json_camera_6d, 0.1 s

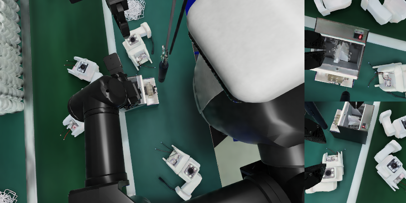R -109 -261 683, 4 40 92, -40 -83 38, 45. L -84 -16 745, -2 3 100, 92 -39 3, 2. Camera 894, 0 -17 -99
{"right": {"position": [-0.109, -0.261, 0.683], "rotation": [-0.914, 0.384, -0.129, -0.404, -0.834, 0.376], "gripper": 0.045}, "left": {"position": [-0.084, -0.016, 0.745], "rotation": [-0.389, -0.921, 0.023, 0.921, -0.388, 0.029], "gripper": 0.002}}

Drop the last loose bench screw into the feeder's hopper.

{"right": {"position": [-0.109, -0.261, 0.684], "rotation": [-0.915, 0.383, -0.129, -0.403, -0.834, 0.376], "gripper": 0.045}, "left": {"position": [-0.084, -0.017, 0.749], "rotation": [-0.388, -0.921, 0.024, 0.922, -0.387, 0.032], "gripper": 0.000}}
